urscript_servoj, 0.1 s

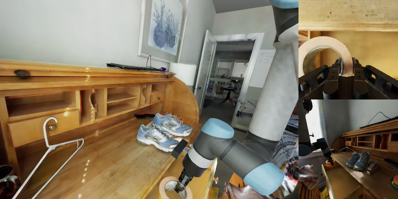R joints -195 -69 158 -194 -86 -14, 345 64 145, 27 0 -96, 0 -100 0, 22. Camera 258 460 571, 55 -80 -24, -81 -58 10
servoj([-3.3999, -1.2066, 2.7643, -3.3882, -1.5022, -0.2492])
rq_move(189)

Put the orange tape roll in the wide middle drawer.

servoj([-3.3991, -1.1209, 2.7647, -3.4720, -1.5019, -0.2486])
rq_move(255)
